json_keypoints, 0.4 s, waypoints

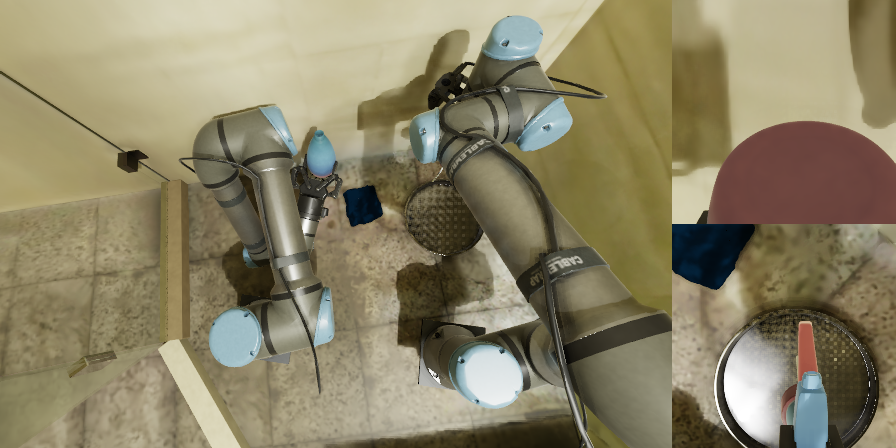R 490 -182 357, -6 0 -100, 83 -55 -5, 15. L 481 152 263, 96 -14 24, 15 99 -1, 81. Camera 101 11 1059, 24 9 -97, 13 -99 -6
{"right": {"points": [496.8, -182.4, 476.4, 475.3, -172.4, 357.4, 504.7, -191.7, 355.7]}, "left": {"points": [365.8, 168.4, 233.9, 488.5, 201.7, 262.3, 473.7, 101.5, 263.3]}}

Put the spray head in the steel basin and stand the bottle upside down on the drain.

{"right": {"points": [470.2, -218.4, 357.3, 460.2, -210.1, 237.6, 477.1, -220.9, 237.1]}, "left": {"points": [372.0, 205.7, 218.4, 489.8, 233.7, 244.9, 492.9, 178.9, 216.5]}}
